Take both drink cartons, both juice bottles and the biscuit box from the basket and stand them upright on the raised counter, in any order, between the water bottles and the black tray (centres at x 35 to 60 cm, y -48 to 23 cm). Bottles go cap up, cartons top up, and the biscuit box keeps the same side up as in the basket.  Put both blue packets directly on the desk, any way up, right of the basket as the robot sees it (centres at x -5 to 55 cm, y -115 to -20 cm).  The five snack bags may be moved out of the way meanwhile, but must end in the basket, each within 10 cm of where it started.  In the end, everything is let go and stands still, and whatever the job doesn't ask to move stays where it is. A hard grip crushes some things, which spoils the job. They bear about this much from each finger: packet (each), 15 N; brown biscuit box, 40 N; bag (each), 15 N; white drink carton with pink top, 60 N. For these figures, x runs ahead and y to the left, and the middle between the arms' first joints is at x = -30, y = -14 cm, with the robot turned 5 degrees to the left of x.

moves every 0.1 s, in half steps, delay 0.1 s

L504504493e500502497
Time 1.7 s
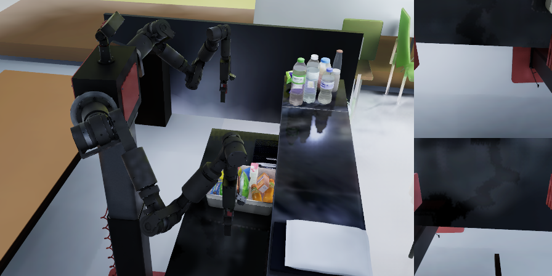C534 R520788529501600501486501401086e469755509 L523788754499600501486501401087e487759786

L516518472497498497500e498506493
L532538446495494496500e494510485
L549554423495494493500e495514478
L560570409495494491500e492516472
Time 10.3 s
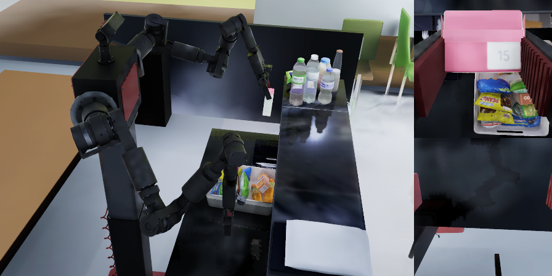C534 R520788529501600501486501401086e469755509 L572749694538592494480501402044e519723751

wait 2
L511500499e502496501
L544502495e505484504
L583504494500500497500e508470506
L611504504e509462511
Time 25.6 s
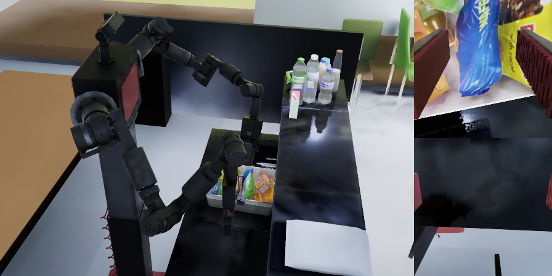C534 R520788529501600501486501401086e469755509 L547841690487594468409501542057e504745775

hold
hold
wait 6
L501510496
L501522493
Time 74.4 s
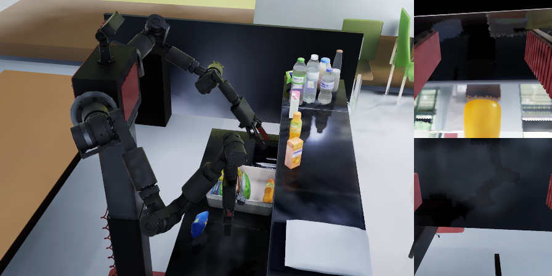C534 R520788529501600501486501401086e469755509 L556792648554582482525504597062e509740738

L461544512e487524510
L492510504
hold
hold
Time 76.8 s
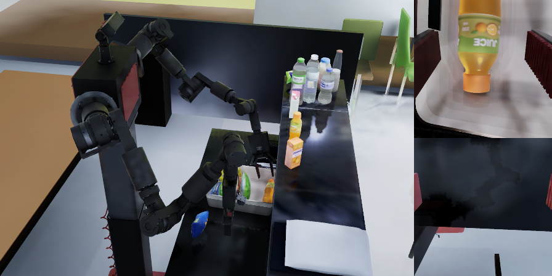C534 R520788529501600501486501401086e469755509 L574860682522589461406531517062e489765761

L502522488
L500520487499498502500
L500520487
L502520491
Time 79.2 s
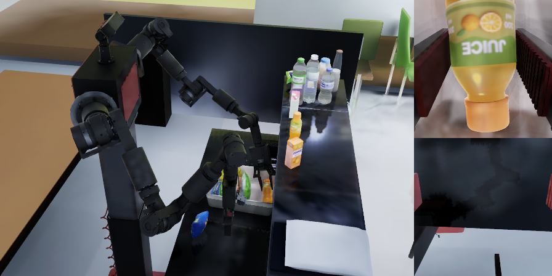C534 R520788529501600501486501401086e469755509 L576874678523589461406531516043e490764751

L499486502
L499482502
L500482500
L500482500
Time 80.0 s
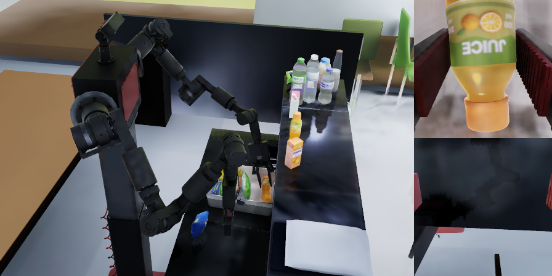C534 R520788529501600501486501401086e469755509 L574868679522590461406530516043e489765756

L499474502
L502482501
L500482500
L497474500
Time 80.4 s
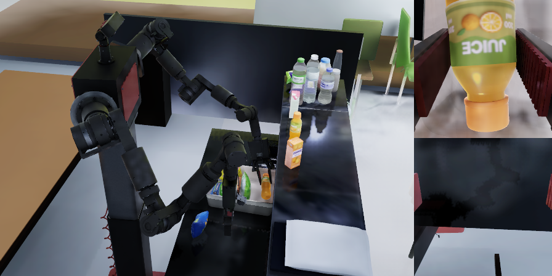C534 R520788529501600501486501401086e469755509 L574863679522590461406530516043e489765758

L500480500
L502482501
L499474502
L499482502
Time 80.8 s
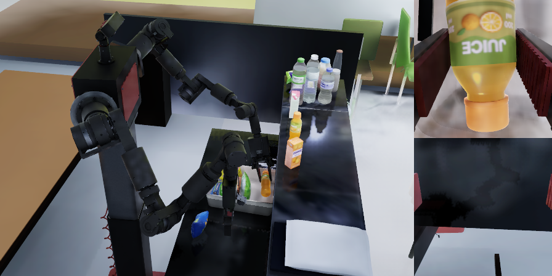C534 R520788529501600501486501401086e469755509 L573859679522590461406530516043e489765760

L500482500
L499474502
L500482500
L500494500
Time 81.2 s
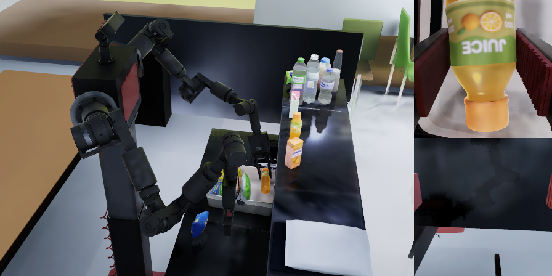C534 R520788529501600501486501401086e469755509 L573855679522590461406530516043e489764761

hold
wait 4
L499490492500502500490e503498497
L490464471501508498490e505496491
L481428445501516496490e508494484
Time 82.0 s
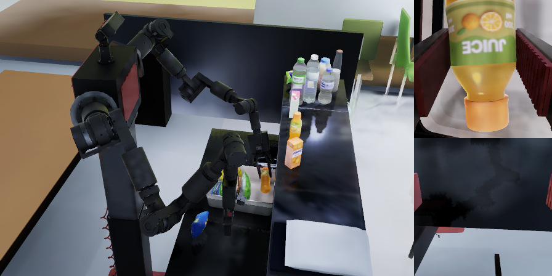C534 R520788529501600501486501401086e469755509 L572850676521590461407530520043e490764760

L472396427502522491490e514492477
L461368418503528487490e516490472
L452346423506530484490e518486466
L446332434507530482490e521484463
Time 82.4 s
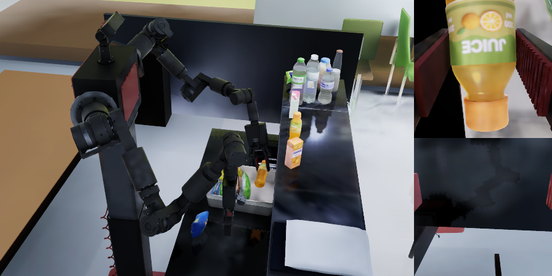C534 R520788529501600501486501401086e469755509 L563822661521589461416537539043e493761754

L442324451508528478490e521482460
L441324471509524474490e519480461
L441330490507522472490e518480463
L441340505506518471490e517480464
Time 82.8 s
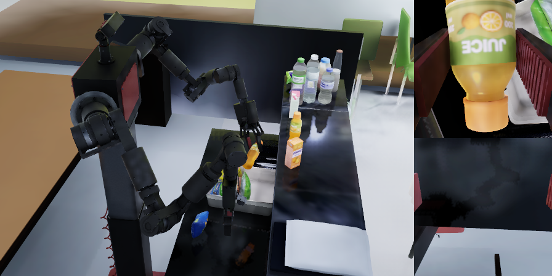C534 R520788529501600501486501401086e469755509 L552790656529588462430547553043e497758747

L446362520505512473490e514482468
L454382527503510474490e513482469
L463408529502506478490e509484474
L472434524502502486490e507488480
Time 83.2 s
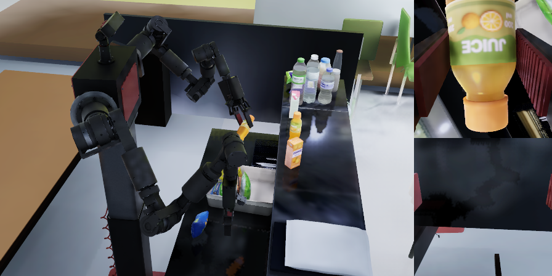C534 R520788529501600501486501401086e469755509 L541764662543582462444557560043e499755741

L483462514499502492490e505492488
L495484506e503498497
hold
hold
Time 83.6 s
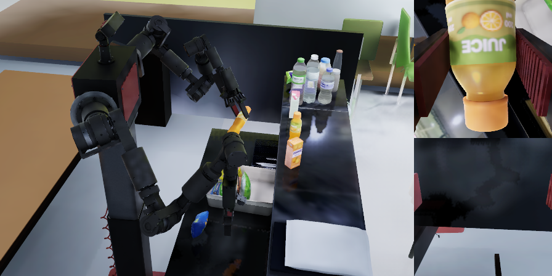C534 R520788529501600501486501401086e469755509 L540760664545581462446559560043e500753740

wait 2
L508498499503500497490e503498503
L531494494505504488490e510492513
L560486493508510475490e514490533
L589478496512514463490e520484551
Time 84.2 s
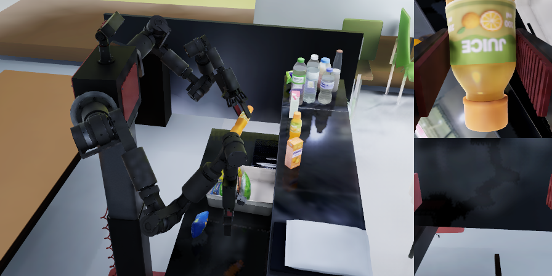C534 R520788529501600501486501401086e469755509 L546758662551577462455562564043e502752743

L608472499517518454490e523478563
L620468504524522447490e525472573
L623466509532524443490e523466579
L619466514540528440490e520462582
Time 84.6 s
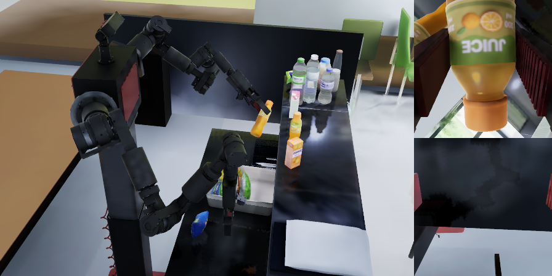C534 R520788529501600501486501401086e469755509 L570752662571560463492559580043e506746757

L609472516544530441490e515460585
L597478518547530443490e510460581
L581488518548528449490e505460575
L564498517546526458490e503462565
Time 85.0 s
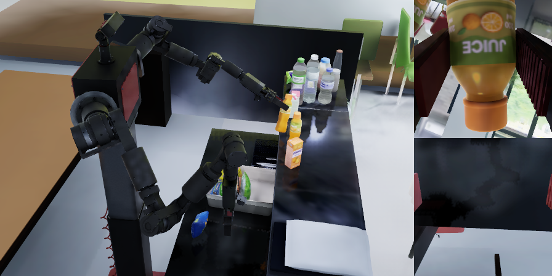C534 R520788529501600501486501401086e469755509 L592747664584539461534518592043e509738773

L548506517539522465490e499468554
L534508515530516473490e498474543
L519508511520510485490e498484524
L508502506507504495490e499494510
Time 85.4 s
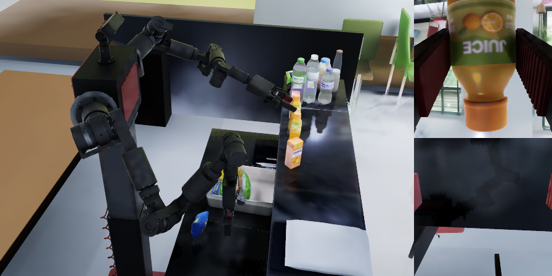C534 R520788529501600501486501401086e469755509 L598748666585533459545494589043e509733781

hold
hold
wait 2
L500508500
L500516500
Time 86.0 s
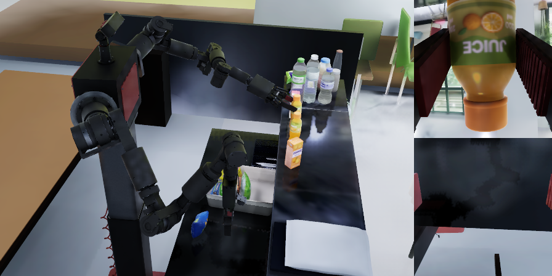C534 R520788529501600501486501401086e469755509 L599748667585533459545494589043e508733782

L500520500
L500520500
L500516500
L500510500
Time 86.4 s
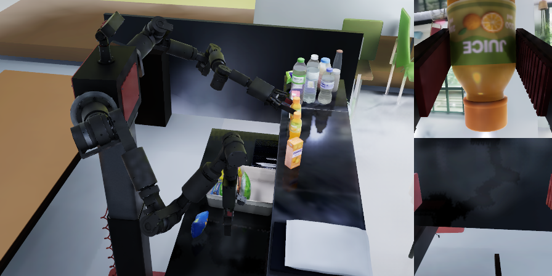C534 R520788529501600501486501401086e469755509 L599751667585532459545494589043e508734782

L500506500500500500522
L500502500500500500522
L500502500500500500518
L500502500500500500505
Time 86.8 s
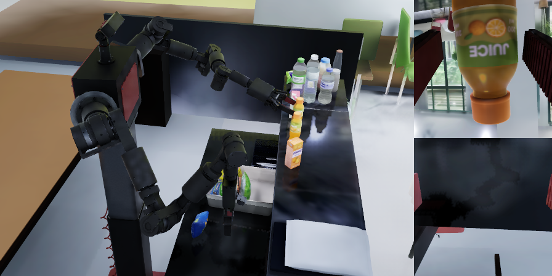C534 R520788529501600501486501401086e469755509 L599751666585532458546494589063e507735782

hold
hold
hold
L492498506
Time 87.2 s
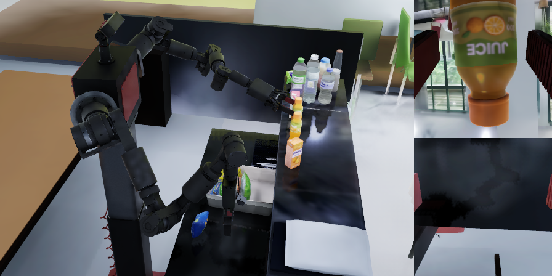C534 R520788529501600501486501401086e469755509 L599751666585532459545494589063e507735782

L485494508
L485494506
L486496507
L486496507
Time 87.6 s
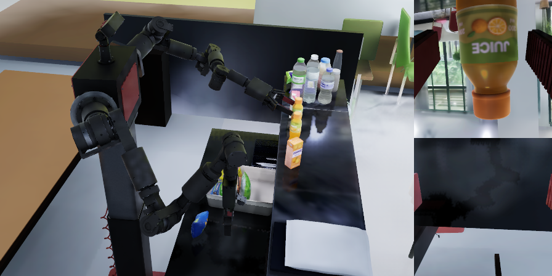C534 R520788529501600501486501401086e469755509 L596751667585532458546494589063e507735783

L488494508
L491496505
L492496504
L491496505
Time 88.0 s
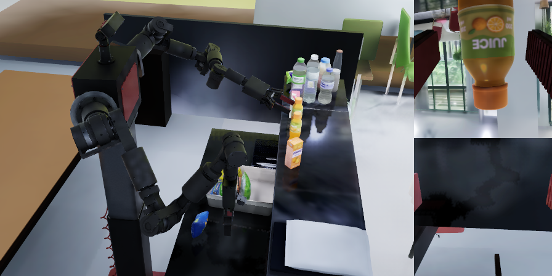C534 R520788529501600501486501401086e469755509 L593750669585532458546494589063e506735785

L491498505e494512501
L492498504e494512498
L493498502
L495498503
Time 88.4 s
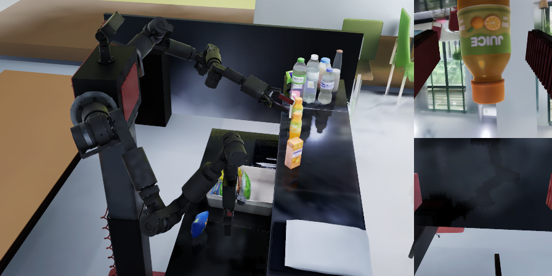C534 R520788529501600501486501401086e469755509 L592749669585532458546494589063e505736785

L491488505
L486480507
L492484504
L497494500
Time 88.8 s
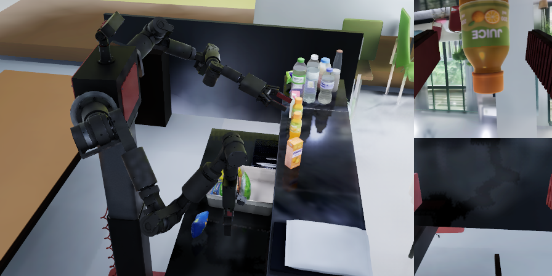C534 R520788529501600501486501401086e469755509 L590747670585532458546494589063e505736786

Le498508496
Le498508496
hold
hold
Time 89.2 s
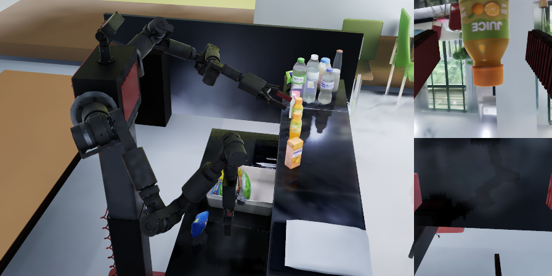C534 R520788529501600501486501401086e469755509 L589746671585532459545494589063e504737786

L490490512501496498500e496506499
L467468543501490493500e486520504
L449450567499486492500e475530511
L460462560498486493500e480526509
L483484527497494497500e490512502
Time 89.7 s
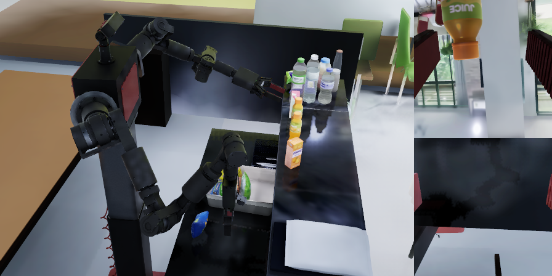C534 R520788529501600501486501401086e469755509 L582738682590527466537492593063e502740787

L495498506
hold
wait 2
R505504509503496500500e502502504
R522514536507488501500e506504518
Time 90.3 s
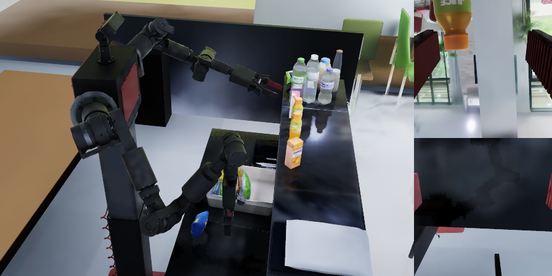C534 R520789530501600501487501401086e470756511 L582738682590527466537493593063e501741787

R541530573513476500500e513506534
R554544610520464498500e517508551
R561554645523456498500e520510566
R563562680524448496500e526506581
